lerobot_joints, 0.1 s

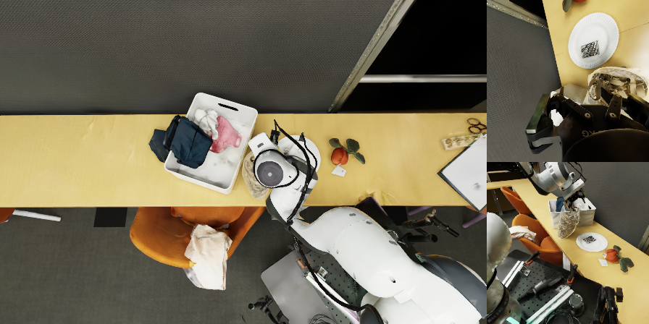R joints 39 31 -34 -111 -23 155 -15, 706 42 232, 39 -36 -85, -61 59 -53, 87. Camera 455 310 1182, 26 -15 -95, -51 -86 -1
{"j1.pos": 39.3, "j2.pos": 30.6, "j3.pos": -34.2, "j4.pos": -110.8, "j5.pos": -22.9, "j6.pos": 154.7, "j7.pos": -15.2, "grip.pos": 98}

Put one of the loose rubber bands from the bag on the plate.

{"j1.pos": 42.2, "j2.pos": 28.8, "j3.pos": -35.4, "j4.pos": -113.6, "j5.pos": -24.4, "j6.pos": 155.2, "j7.pos": -12.5, "grip.pos": 51}
